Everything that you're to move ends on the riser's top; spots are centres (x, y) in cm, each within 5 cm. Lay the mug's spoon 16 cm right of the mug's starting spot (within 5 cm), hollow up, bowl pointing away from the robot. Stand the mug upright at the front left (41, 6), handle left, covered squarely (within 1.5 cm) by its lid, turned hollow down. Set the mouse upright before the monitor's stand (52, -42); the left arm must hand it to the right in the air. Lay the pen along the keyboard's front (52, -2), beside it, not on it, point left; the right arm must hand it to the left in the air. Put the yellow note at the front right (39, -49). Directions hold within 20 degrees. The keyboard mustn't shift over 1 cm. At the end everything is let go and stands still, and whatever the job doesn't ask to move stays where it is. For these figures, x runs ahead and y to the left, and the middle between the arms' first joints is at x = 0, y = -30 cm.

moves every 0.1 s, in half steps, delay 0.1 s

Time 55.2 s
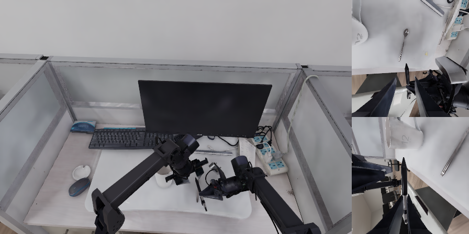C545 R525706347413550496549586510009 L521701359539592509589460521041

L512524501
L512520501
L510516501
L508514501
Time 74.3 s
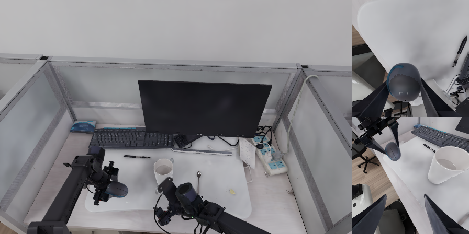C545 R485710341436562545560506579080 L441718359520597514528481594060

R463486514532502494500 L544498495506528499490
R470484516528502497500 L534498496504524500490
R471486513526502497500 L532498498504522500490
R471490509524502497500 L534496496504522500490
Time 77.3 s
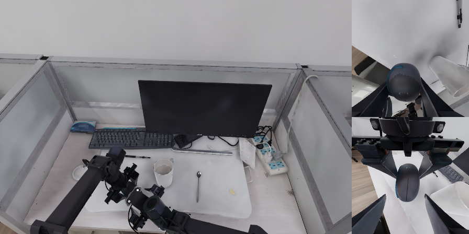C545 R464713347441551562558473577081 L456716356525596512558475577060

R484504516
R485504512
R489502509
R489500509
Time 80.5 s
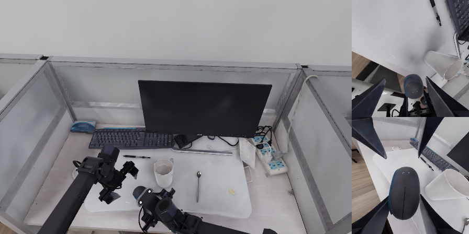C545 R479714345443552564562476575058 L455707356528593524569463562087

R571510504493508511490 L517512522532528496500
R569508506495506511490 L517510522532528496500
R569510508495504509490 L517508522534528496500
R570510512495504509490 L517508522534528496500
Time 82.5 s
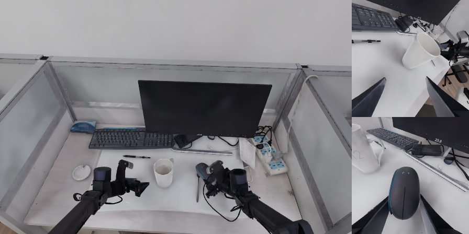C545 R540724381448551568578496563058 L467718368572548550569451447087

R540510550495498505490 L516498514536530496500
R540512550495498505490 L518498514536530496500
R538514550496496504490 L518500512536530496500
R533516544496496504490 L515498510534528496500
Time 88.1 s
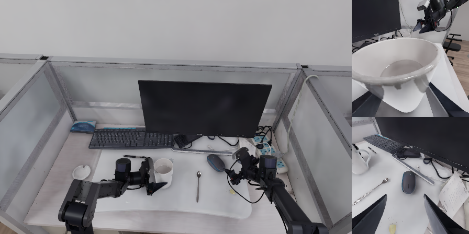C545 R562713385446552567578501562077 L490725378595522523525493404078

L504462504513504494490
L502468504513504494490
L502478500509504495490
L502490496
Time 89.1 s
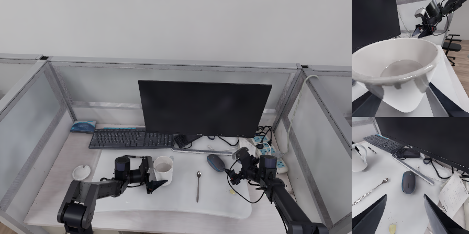C545 R562713385446552567578501562077 L490720378596518524524498403078

L463500512500466502490
L454500520500456502490
L450500522500450502490
L450498522500450502490
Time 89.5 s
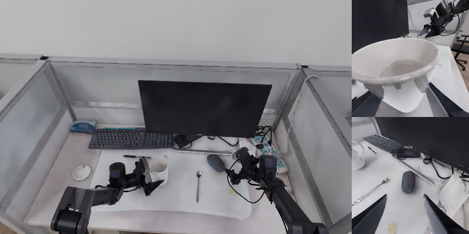C545 R562713385446552567578501562077 L483720379588519543545498411078

L448494524502450500490
L447494524502448500490
L443494525502448502490
L443492525504446502490
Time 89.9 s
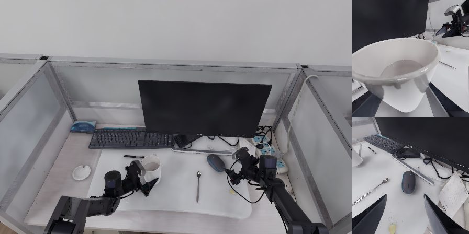C545 R562713385446552567578501562077 L475720381572521566568497426078

L444492523504448502490
L442492523504448502490
L438490523506446501490
L436490524506444501490
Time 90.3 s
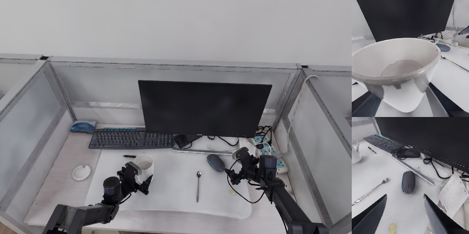C545 R562713385446552567578501562077 L467720382551522583585499448078

L436488522506446499490
L436486522508446499490
L434484520508444501490
L434484518508442501490
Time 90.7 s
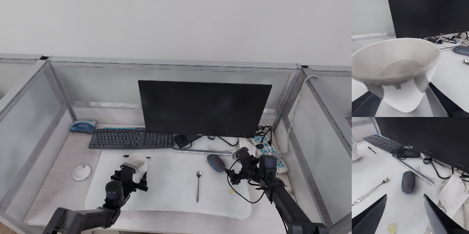C545 R562713385446552567578501562077 L458721385527523594596500472078

L429486516508442501490
L429488516508442499490
L429488514508442499490
L429486514508442499490
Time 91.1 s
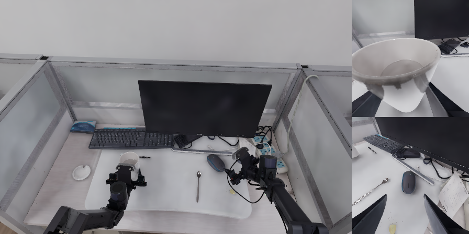C545 R562713385446552567578501562077 L450721386499523597600502500078

L429484512508442501490
L427486511506440501490
L426492505504440502490
L428498502502440502490
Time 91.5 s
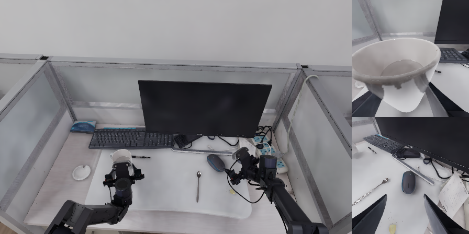C545 R562713385446552567578501562077 L441719390473520594596501528078

L427500499502440502490
L429500496502442504490
L444500490500456504490
L456510487500464504490
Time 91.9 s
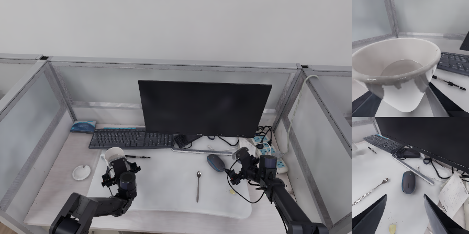C545 R562713385446552567578501562077 L433719391451519585587501550078

L462518488500468504490
L462520488500470504490
L464512486502472504490
L466506486502476504490
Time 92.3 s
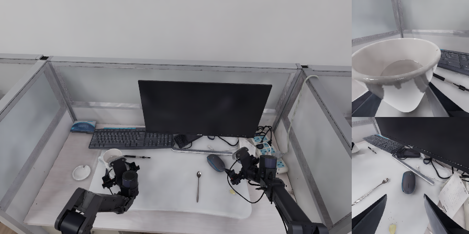C545 R562713385446552567578501562077 L431723392445521581583502556078

L470508485503478506490
L474510485503480506490
L474512485503480506490
L474504483503480506490
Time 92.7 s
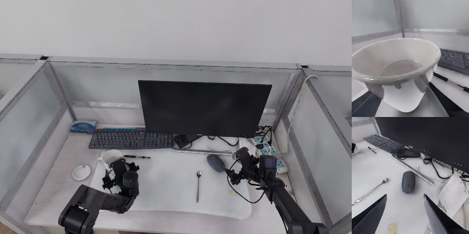C545 R562713385446552567578501562077 L431725392444520581582500557078

L474502481501482506490
L474502481499482506490
L476502481499482506490
L476502481499482506490
L474502481499482506490
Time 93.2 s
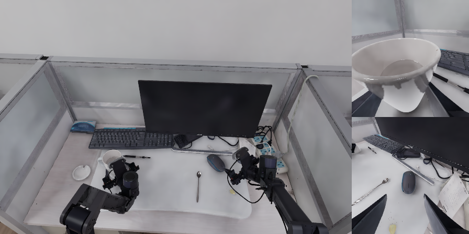C545 R562713385446552567578501562077 L430725392443519580582500558078

L478502482499484506490
L484502488498488504490
L489502491498492502490
L495502495
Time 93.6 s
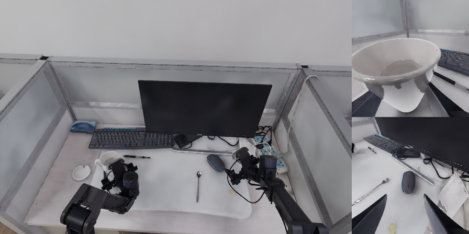C545 R562713385446552567578501562077 L428725390438518576578502563078

hold
hold
hold
hold
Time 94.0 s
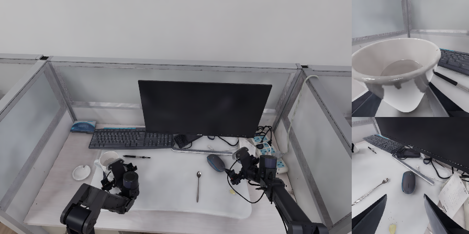C545 R562713385446552567578501562077 L428725390438518576577501563078

L498502500498500502514
L498502500498500502511
L500500500498500500509
L504512502494504501500
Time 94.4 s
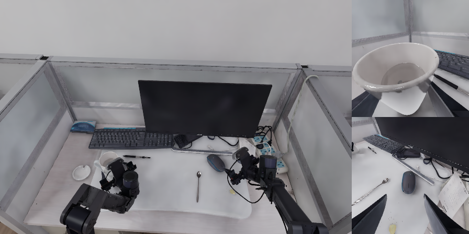C545 R562713385446552567578501562077 L427723390436516575576500565087

L506516501494506501500
L506512501496506500500
L504510500
L511504489
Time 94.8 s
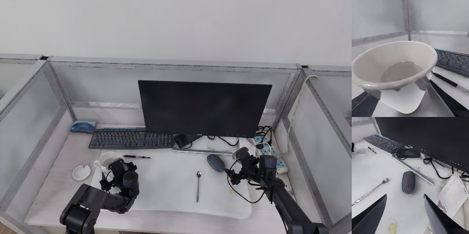C545 R562713385446552567578501562077 L427724390437518576577501564087

L521502475
L530498462
L531494454
L526490445500502500500
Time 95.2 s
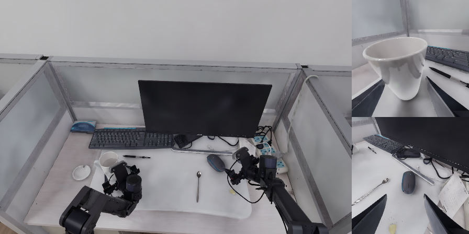C545 R562713385446552567578501562077 L433724385439518577578502562087

L519486435498506498500
L487480441494516499500
L460476448490526499500
L445476464490530499500
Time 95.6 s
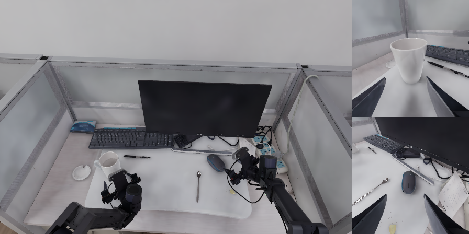C545 R562713385446552567578501562077 L431720373447521582584501554087

L447478476490532499500
L444482484488530501500
L442484489488528501500
L443488493488524501500
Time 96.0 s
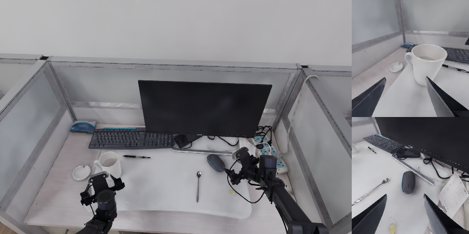C545 R562713385446552567578501562077 L418714369461525589591501540087

L443488495490524501500
L441484499492522501500
L442478503494522501500
L442482507494522501500
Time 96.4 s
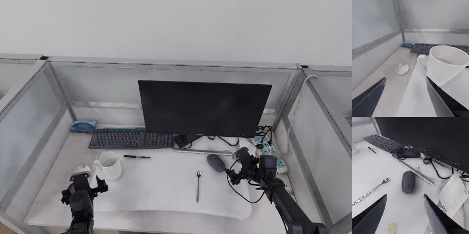C545 R562713385446552567578501562077 L404711368470530591595503531087

L441486509494522499500
L441500515496524498500
L444510521496526498500
L453526528496528500500
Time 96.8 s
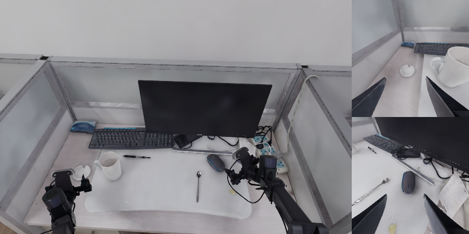C545 R562713385446552567578501562077 L391713370481535592598501520087

L460530533498528502500
L470542536500526502500
L474546537500524504500
L482550538500522504500
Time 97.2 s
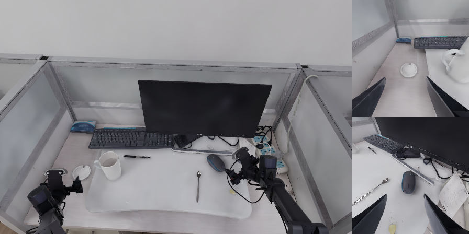C545 R562713385446552567578501562077 L384723376496539592600499505087

L486550538500520504500
L490554535500518502500
L494552533500516502500
L499530522502512502500
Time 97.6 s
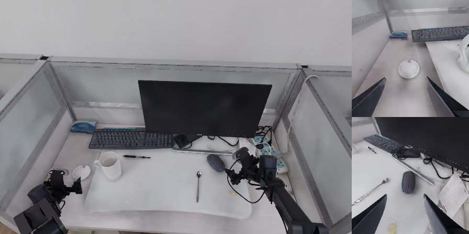C545 R562713385446552567578501562077 L381735382505541591600499495087

L500522520504512504500
L503522522504512504500
L502526520502510502500
L504520516500508500500
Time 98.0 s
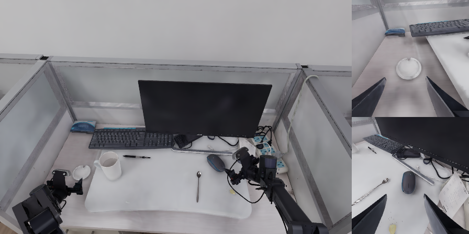C545 R562713385446552567578501562077 L380741385509542591600499491087

L503510512502506502500
L505508509502506502500
L503510510502506500500
L503510510502506500500
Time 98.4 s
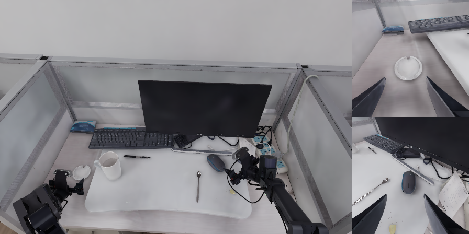C545 R562713385446552567578501562077 L380744387511542590599499489087

L505508509502506500500
L505508509502508500500
L505504507502506502500
L504502504
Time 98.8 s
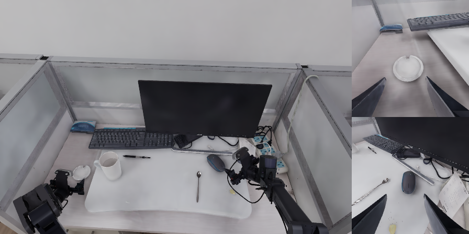C545 R562713385446552567578501562077 L380746388513542590599499487087

L504498504
L504498504
L504498502
L502498502
L502498502
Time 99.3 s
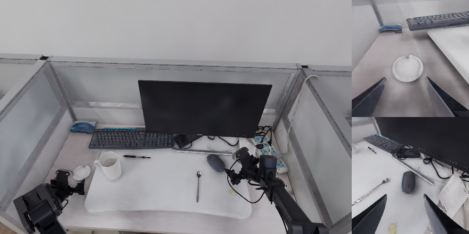C545 R562713385446552567578501562077 L380746388513542590599500486087

hold
hold
hold
hold
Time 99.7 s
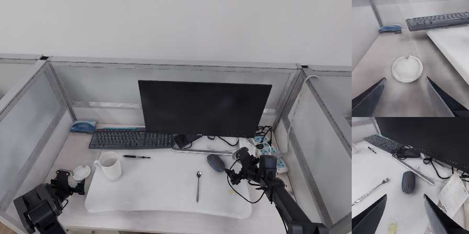C545 R562713385446552567578501562077 L380746388513542590599500485087

L503512506
L503528512
L502532518
L501526522
L499514526
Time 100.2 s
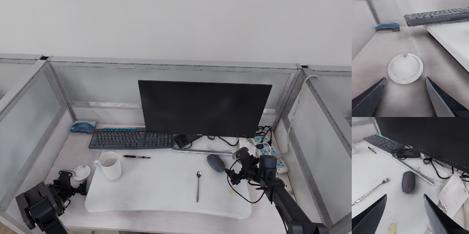C545 R562713385446552567578501562077 L382751391515541590599500484087

L499508526
L499506524
L500506520
L499506510
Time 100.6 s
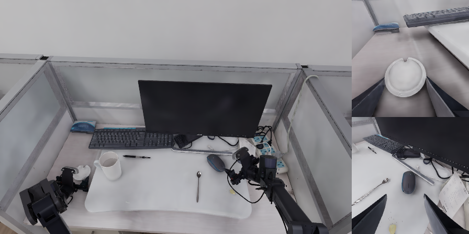C545 R562713385446552567578501562077 L382752396515540590599501484088

L496506502
L496506498498498498460
L498506498498498498460
L498506496498498498460
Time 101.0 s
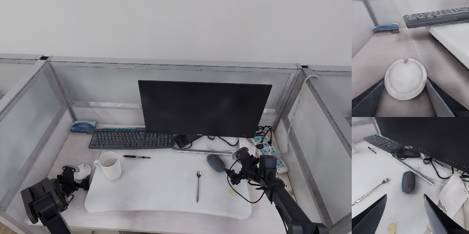C545 R562713385446552567578501562077 L382752397515540590599501484087

L498506496498498498460
L498506496498498498460
L498506496
L498506496
L497488494
L497470492
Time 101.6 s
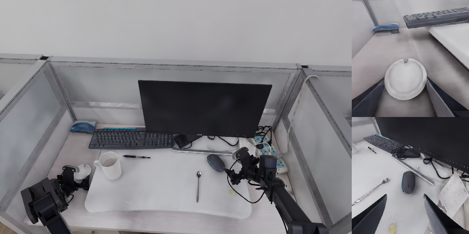C545 R562713385446552567578501562077 L382752397515541590599500484087

L499474492
L500478502
L503484506
L501482506
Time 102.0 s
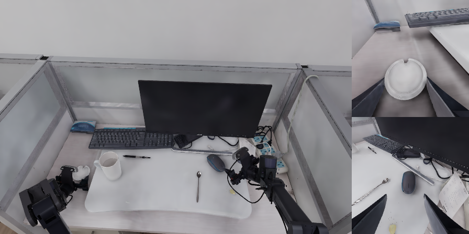C545 R562713385446552567578501562077 L382751395514543589599498486087

L501482506504502504490
L501482506504502504490
L501484506
L503490506
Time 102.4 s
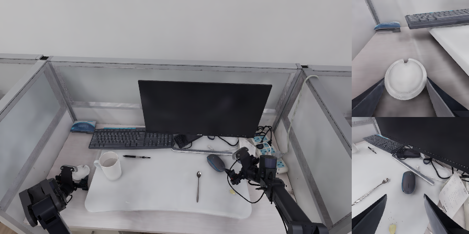C545 R562713385446552567578501562077 L382750395514543589599499486087

L502492504
L500494504
L498496502
hold
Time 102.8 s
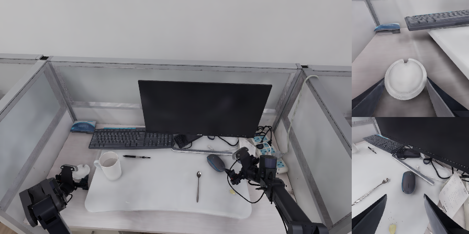C545 R562713385446552567578501562077 L382749396514542590599499485087

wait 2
L499472490
L495444478
L500414470499498490490
L510408463496496480490
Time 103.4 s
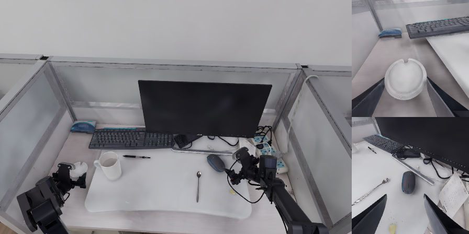C545 R562713385446552567578501562078 L381738393513540591599500486087

L527426469494496464490
L536448478493494457490
L541468485490492451490
L541470491492490451490
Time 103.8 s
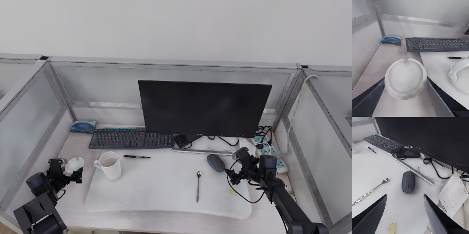C545 R562713385446552567578501562078 L385723389518538591597478490087

L541470493492490451490
L541470493492490453490
L539468493494490452490
L538470494494490452490
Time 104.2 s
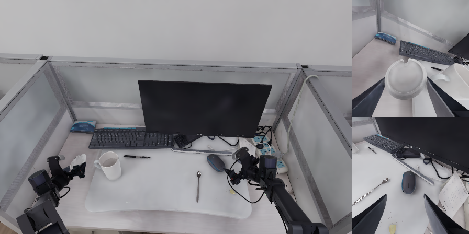C545 R562713385446552567578501562078 L393716389523534591588452496087

L536470496494490452490
L534468496495490454490
L532468496495490454490
L532468496495492454490
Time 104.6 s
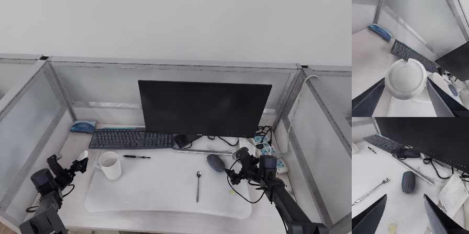C545 R562713385446552567578501562078 L399709388526530592571429503087

L530468498495490454490
L528470499495490454490
L526470499495488454490
L522472497495488454490
